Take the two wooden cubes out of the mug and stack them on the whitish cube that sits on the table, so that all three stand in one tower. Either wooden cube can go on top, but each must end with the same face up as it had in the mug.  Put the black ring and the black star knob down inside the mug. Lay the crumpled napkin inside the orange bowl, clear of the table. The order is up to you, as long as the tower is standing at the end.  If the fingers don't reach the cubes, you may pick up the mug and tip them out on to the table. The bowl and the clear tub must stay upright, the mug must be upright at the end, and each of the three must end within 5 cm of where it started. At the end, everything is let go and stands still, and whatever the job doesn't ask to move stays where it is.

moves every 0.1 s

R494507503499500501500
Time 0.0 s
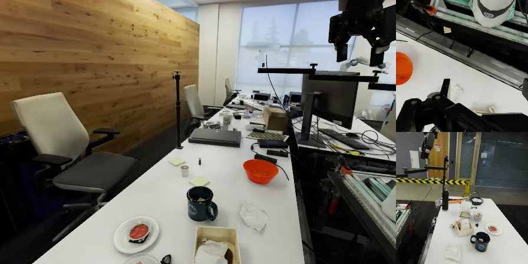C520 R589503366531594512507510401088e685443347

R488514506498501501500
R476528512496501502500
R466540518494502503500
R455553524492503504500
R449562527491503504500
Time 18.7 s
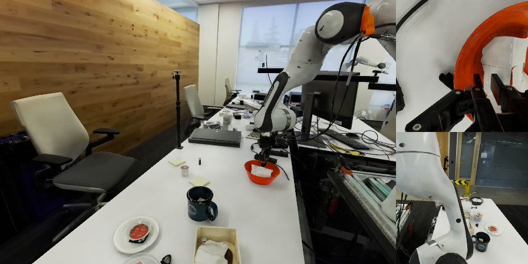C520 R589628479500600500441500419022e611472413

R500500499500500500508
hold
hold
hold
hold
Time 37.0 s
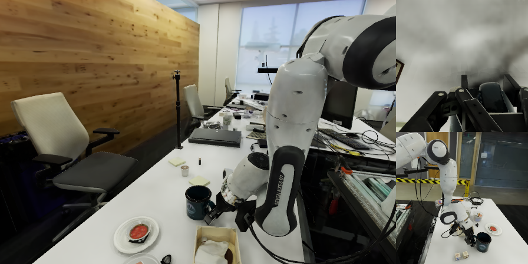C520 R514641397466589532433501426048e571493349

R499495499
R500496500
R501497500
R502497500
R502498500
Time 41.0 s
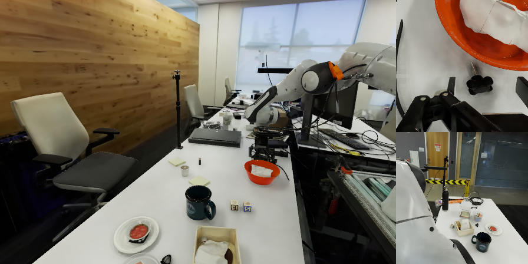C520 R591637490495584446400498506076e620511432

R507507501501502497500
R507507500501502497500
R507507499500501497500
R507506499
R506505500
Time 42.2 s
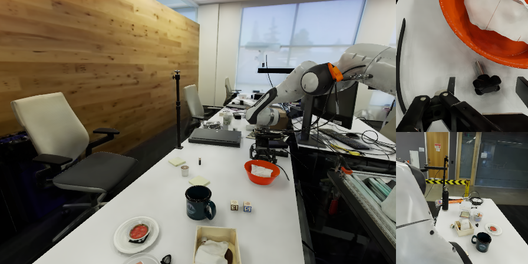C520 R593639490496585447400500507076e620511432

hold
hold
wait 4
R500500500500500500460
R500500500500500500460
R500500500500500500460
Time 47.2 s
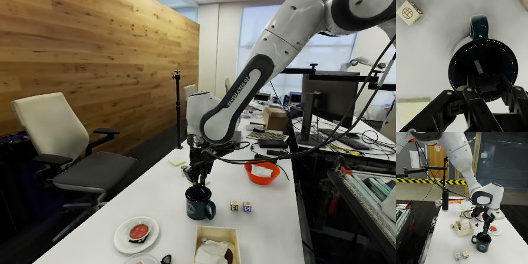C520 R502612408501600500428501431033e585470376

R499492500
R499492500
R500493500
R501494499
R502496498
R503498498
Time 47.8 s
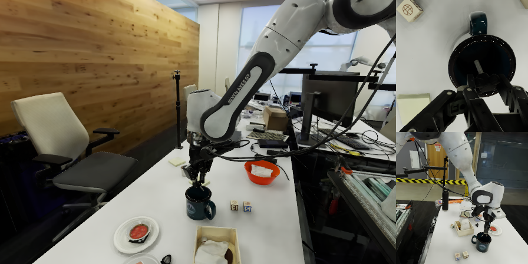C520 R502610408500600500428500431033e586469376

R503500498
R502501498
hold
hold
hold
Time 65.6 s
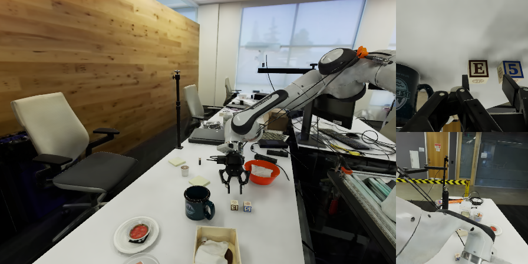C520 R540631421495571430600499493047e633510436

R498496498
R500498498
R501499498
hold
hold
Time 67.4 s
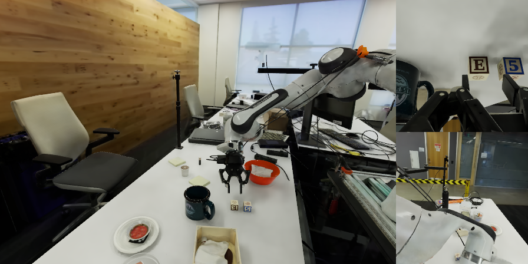C520 R540630421495571429600499493047e633510436

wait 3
R496507496
R493513491500502501500
R493520484
R492525478
R492526477
R492525478
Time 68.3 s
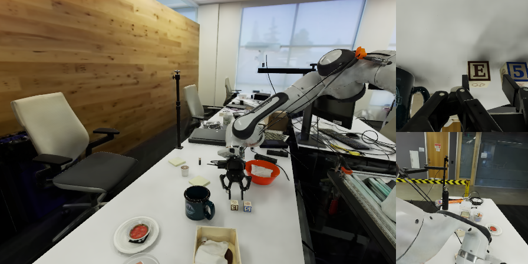C520 R540636415495571429600500492047e632511436

R492518486
R492512492
R492508497
R492506499
R492506499
R493506499
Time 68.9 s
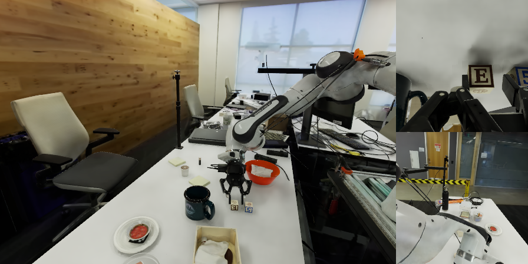C520 R540638413494570429600500492047e631513436

R493506498501501500460
R494505499501501500460
R496504500501500500460
R497502501500500500466
R498501502500500500470
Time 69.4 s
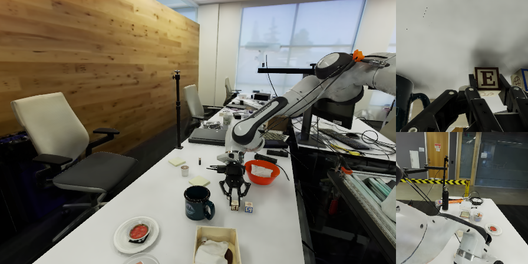C520 R539639412493571430600500491030e631514436

R498501502500500500470
R499501502500500500470
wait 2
R502501501
R502501500
R502492500
R502482500
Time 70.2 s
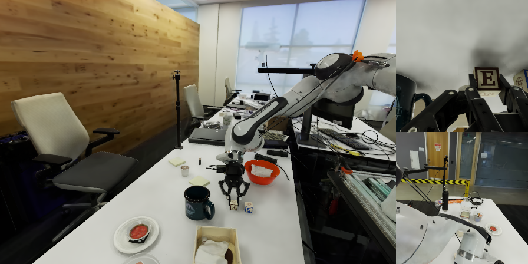C520 R538639412493571430600501491030e631513435

R502477505507499499490
R503472509514499498490
R505476515525499496490
R508480517532499495490
R512485517537499494490
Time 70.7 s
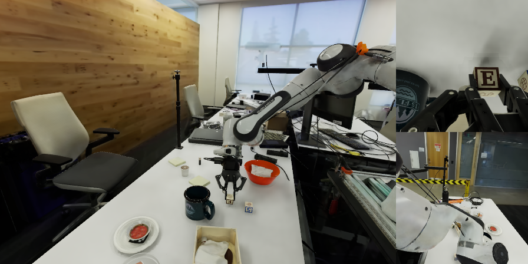C520 R534636418493582444600502490030e630507435

R516488518540499493490
R518489520541499493490
R518487522542500493490
R517485524541500494490
R516484526541501495490
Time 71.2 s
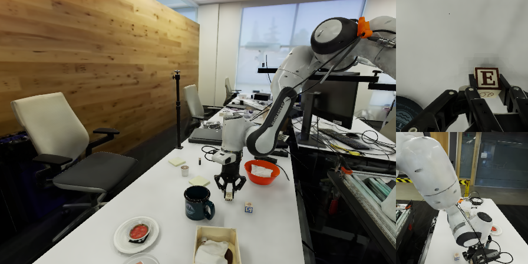C520 R534638426500600496600500494030e609486419

R515484528540501496490
R514485527539502497490
R512486524538503498490e444483419
R509487522537503499490e453493426
R507489521534503499490
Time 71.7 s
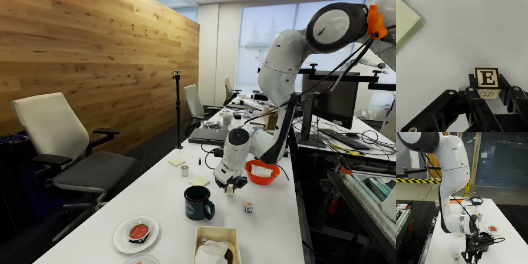C520 R536637436503589546600499495030e586480392

R507491522533503499490
R508499520526503499490
R510507517520503499490
R512513513511504499490
R513516510506504500490
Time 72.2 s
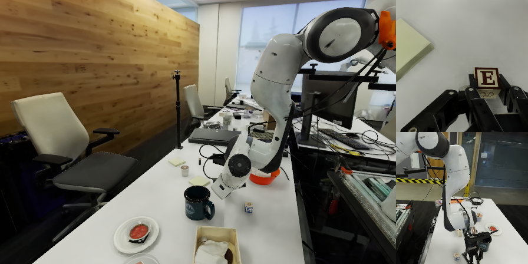C520 R535637441503571570600500496030e578485379

R514512508502504500490
R514507506501503500490
R513502504500503500490
R513501502500503500490
R514501501499503500490
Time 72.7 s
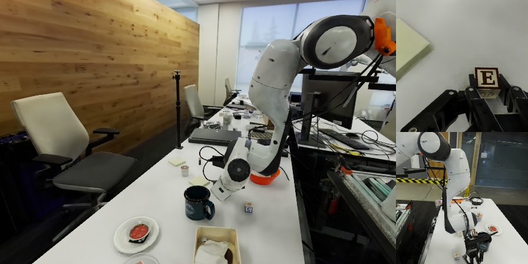C520 R534639442503570571600500495030e576488379

R515501501499503500490
R514501500499503499538
R512501499499502499538
R510501498499502499538
R507500498499502500531
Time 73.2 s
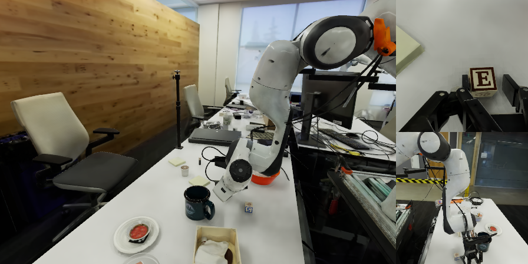C520 R537639443505570571600500494046e577488379

R503498499499501500521
R500497499499501500513
R498497499
R498497499
R498497498
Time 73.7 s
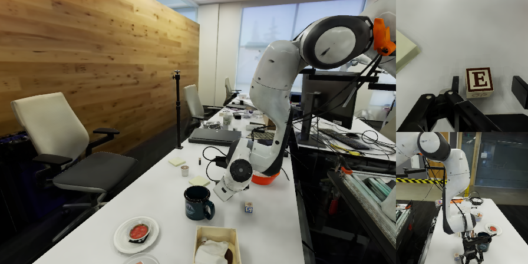C520 R538639443506570571600500492068e577487379

R498498498
R499499498
hold
hold
hold
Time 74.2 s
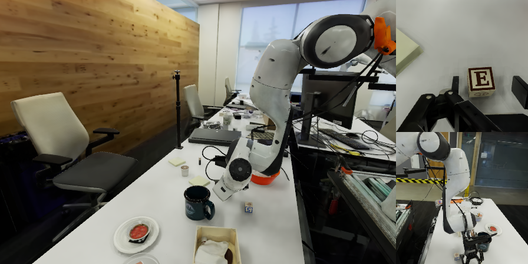C520 R538639442506571571600500492068e577487380

R501498498496499500500
R500495496492499501500
R500492494484500502500
R500488493477500502500
R501488496472500503500
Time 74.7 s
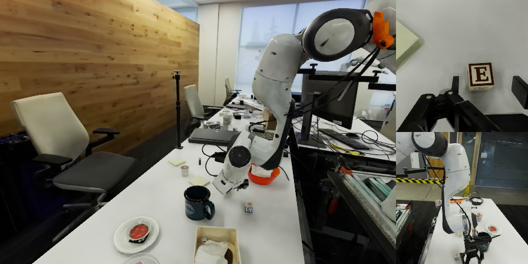C520 R537638440505579561600499492068e580484383

R502488500469500503500
R503490502467499504500
R502493502466499504500
R502496501466499504500
R501499499466499505500
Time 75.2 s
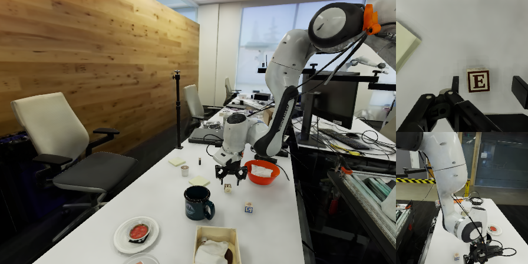C520 R538633442502598520600499492068e599478407

R501502499466499504500
R501507498466499503500
R497513498466499503500
R492518500465500504500
R489522500464500504500
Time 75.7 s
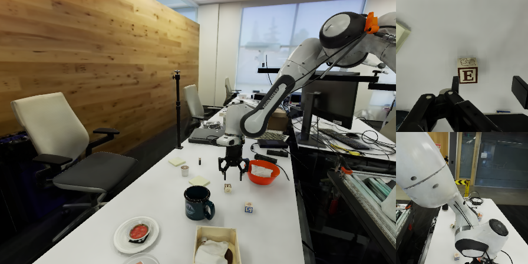C520 R541629443500598482600499493068e620483424

R488525501464501504500
R488527500465501504500
R488529499466502503500
R489530496471502502500
R489530494476502501500
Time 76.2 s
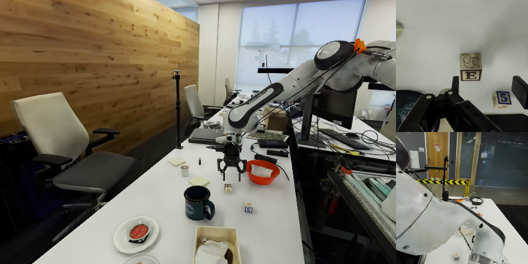C520 R540632443496583445600501494068e627504433

R491529492481501501500
R493527492484501500500
R495524494489501499500
R497520496493501497500
R498518496496500497500e483520494
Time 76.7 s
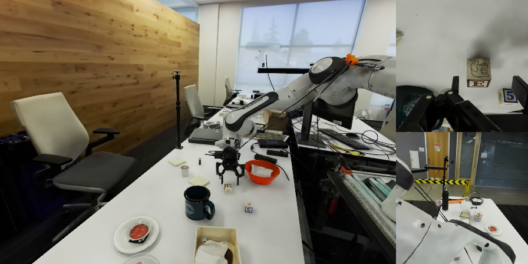C520 R538636442492573432600503492068e625517434

R500515496497500496500
R502515497498499496500
R505516498498499495500
R504516500499500496500
R502512502
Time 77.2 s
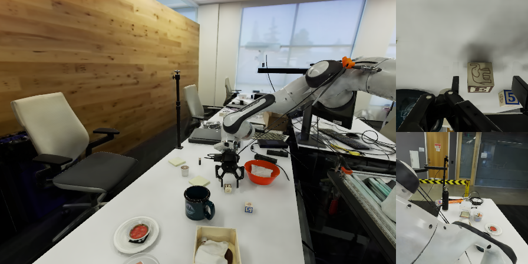C520 R538639440495571429600500493068e622520433

R501506504
R501500504
R501497503
R501497501
R501498499
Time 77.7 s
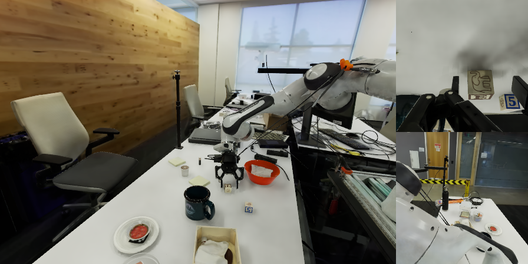C520 R538640441495571430600500492068e621521432

R501498498
R501498498
R501498498
R501498498
R501498498
R501498498
R501498498
R501498499
R501498500
R501498501
hold
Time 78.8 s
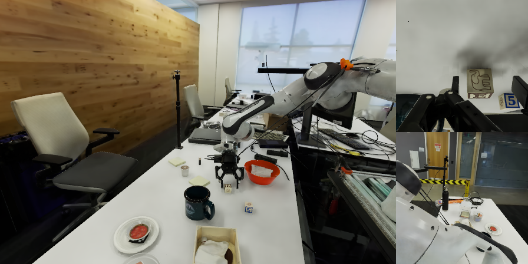C520 R538640441495571429600500493068e621521432

hold
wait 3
R498501500
R496500500500498500500
R494500501500496500500
R493500501500494500500
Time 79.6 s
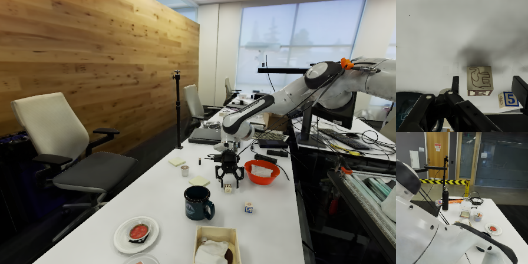C520 R538639440495570429600500494068e621521432

R492501502500493500500
R493502504501494500500
R495505504501496500500
R498507505501497499460
R501507505500498499460
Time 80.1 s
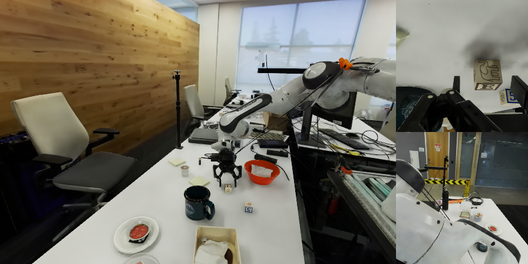C520 R536637440498571429600501498061e618521431

R502508505500498499460
R501508505500498499460
R500509505501499499460
R499507505501500499463
R499506505501500500470
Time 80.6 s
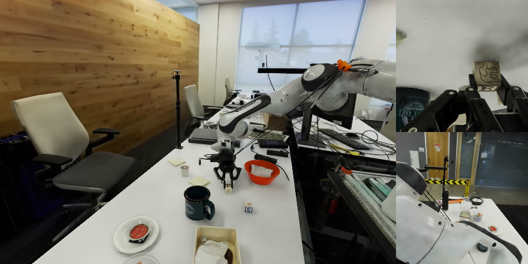C520 R536638440500570429600500500030e617522431

R499506505501500500470
R500506504502501500470
R500506503
R500506503
R500506503
R500506503
R500496503
R500487503
R501475488507499501490
